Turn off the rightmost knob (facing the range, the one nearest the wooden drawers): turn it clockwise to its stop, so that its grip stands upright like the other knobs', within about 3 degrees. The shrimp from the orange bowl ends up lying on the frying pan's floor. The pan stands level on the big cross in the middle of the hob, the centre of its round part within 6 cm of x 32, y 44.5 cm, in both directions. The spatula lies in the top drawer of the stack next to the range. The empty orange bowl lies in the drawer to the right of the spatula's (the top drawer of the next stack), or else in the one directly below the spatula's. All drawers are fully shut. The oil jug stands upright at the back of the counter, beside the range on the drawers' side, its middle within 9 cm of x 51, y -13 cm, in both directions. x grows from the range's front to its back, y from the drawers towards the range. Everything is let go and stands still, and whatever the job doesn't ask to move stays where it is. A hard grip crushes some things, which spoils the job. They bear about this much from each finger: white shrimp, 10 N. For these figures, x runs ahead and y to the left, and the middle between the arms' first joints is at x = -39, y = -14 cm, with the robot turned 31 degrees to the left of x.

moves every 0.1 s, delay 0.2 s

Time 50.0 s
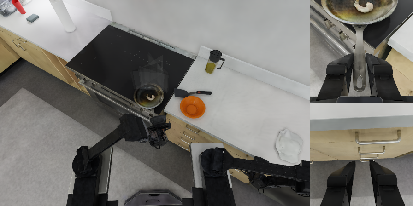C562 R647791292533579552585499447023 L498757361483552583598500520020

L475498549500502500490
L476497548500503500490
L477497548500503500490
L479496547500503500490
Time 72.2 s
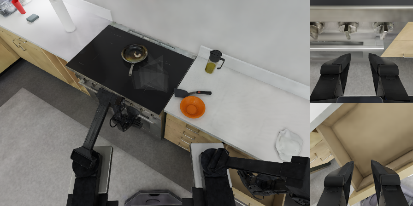C562 R622758282528589536540523411029 L470783374537569562586500449031

R505478556502505495500
R505478556503505494500
R504478556504506494500
R503478556506506494500
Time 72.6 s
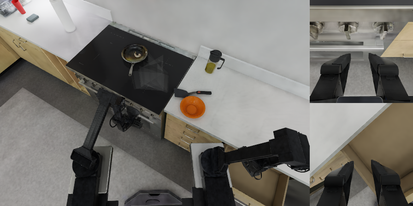C562 R625750301536587534534522409029 L470783374537569562586500449031

R499480555508508495500
R496481554509510496500
R491482554511512497500
R488483554513514499500
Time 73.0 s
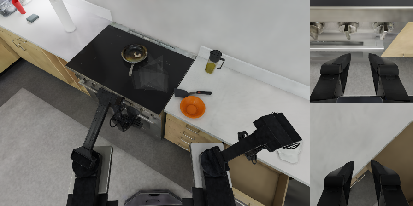C562 R627742320545581537526528408029 L470783374537569562586500449031

R483484552514516502500
R479485551515518503500
R473486552516515503500
R466489551517512503500
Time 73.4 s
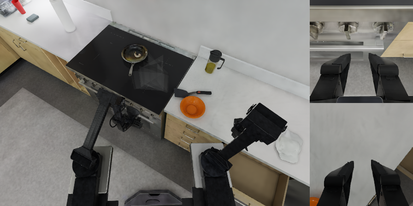C562 R621737337552576540506543410029 L470783374537569562586500449031

R459492546516509503500
R454495541514507503500
R448500535511505503500
R444503530510504503500
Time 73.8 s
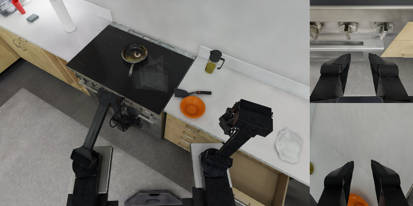C562 R608733352554570547491560421029 L470783374537569562586500449031

R439506525508503502500
R435508521507502502500
R430510519508503502500
R427511518510505503500
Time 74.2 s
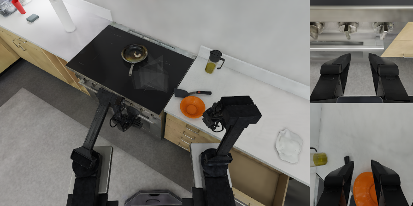C562 R588735361554567551483568429029 L470783374537569562586500449031

R421513517512510505500
R417514517514515507500
R427521511513518507500
R440526505511519506500
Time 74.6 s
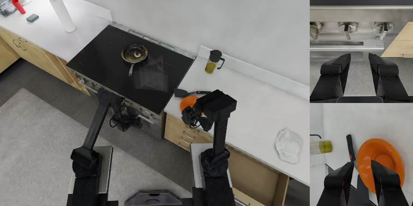C562 R563739367556563553469576443029 L470783374537569562586500449031

R458538498510514503500
R467547493510509500500
R478541491507503498500
R484530492504500497500
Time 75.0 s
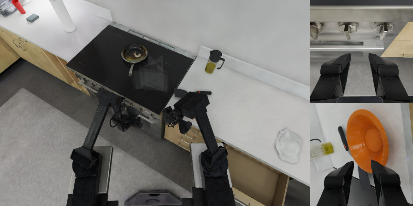C562 R548751368563560549453580463029 L470783374537569562586500449031

R490515496502499498500
R492506498
R493501499500497499500
R493501499500497499500
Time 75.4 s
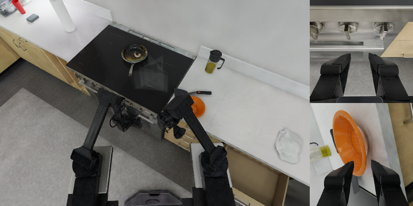C562 R545758367565557550453582467029 L470783374537569562586500449031

R493501498500497499500
R493501499
R494500499
R496500499
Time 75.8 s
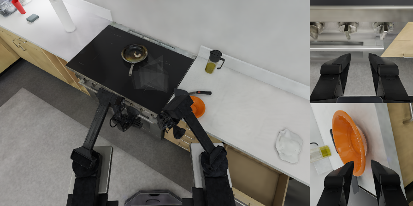C562 R545759366565557551454582467029 L470783374537569562586500449031

hold
hold
hold
hold
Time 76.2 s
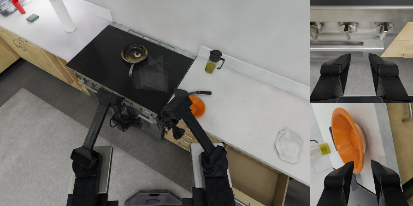C562 R544759366564557552454582466029 L470783374537569562586500449031

hold
R504504505
R510509510
R516514518
R522517522
R521516521
R518515518
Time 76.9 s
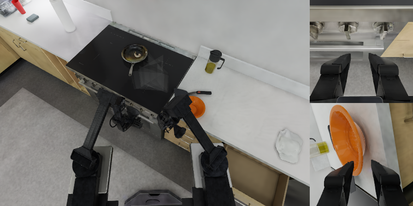C562 R547762371564556552456583465029 L470783374537569562586500449031

R511509511
R506505505
R503501503
R502500502
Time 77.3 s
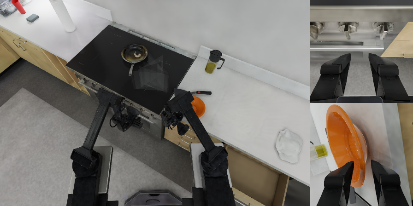C562 R551766375564556552456583465029 L470783374537569562586500449031

R502501501
R502500501
R503500500
R502500500
hold
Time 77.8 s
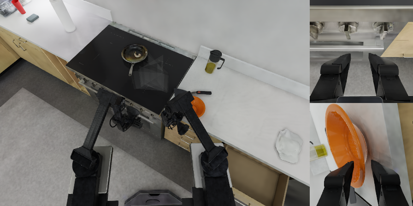C562 R552766375564556552455583466029 L470783374537569562586500449031

hold
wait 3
R500500500500500500471
R500500501500500500471
R500500500500500500484
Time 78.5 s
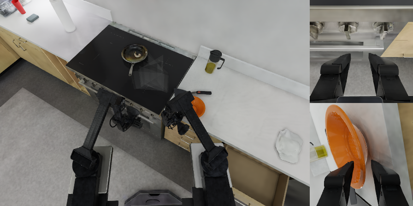C562 R552766375564556552455583466017 L470783374537569562586500449031

R500500501500500500492
R500500500500500499492
R500499501500500500492
R500492500
